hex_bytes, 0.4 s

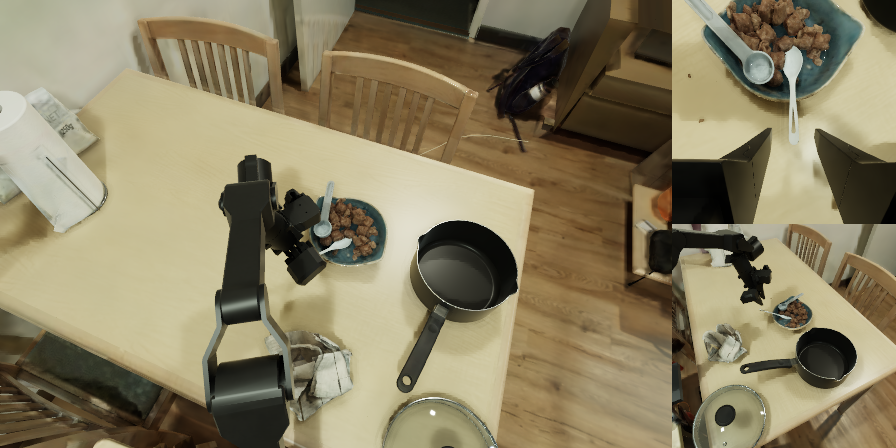R -69 661 335, 31 93 19, 59 -3 -81, 39. Camera 765, 0 86 51, 100 -1 0

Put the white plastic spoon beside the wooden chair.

7C681897C8008008008B0
